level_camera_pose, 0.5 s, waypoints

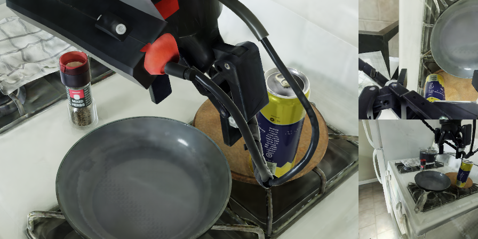R 16 357 371, 17 99 1, -70 11 70, 88. Camera 597, 0 69 72, 100 0 0
R504589343517599501430511570088

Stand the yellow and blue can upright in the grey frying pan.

R525590365520597516438500578088
